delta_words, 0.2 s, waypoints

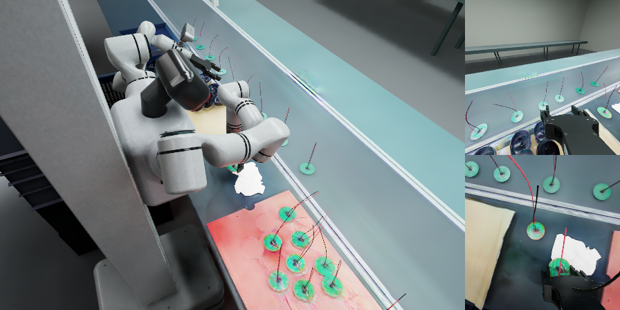R 7 816 716, -1 100 0, 63 1 -78, 56. L -65 672 1107, 82 56 6, 6 2 -100, 64. Camera 869, 0 73 68, 100 0 0

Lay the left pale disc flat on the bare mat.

R left 29 down 1 away 52 ccw 1 close 6
